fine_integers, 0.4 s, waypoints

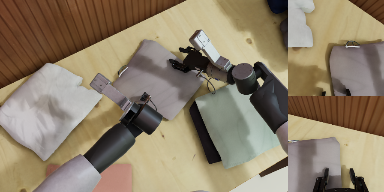R 523 -313 33, 78 33 -53, 37 -93 -3, 46. L 438 -120 27, 40 -19 -90, 35 -87 34, 45. Camera 109 41 1092, 31 -17 -94, -48 -88 0
52283,-31270,3278,-25324,-4712,-13988,4569,43846,-12002,2720,27429,6149,5097,4490

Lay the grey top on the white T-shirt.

52327,-31191,3264,-25297,-4745,-13998,4572,44064,-11873,2679,27454,6124,5214,4624
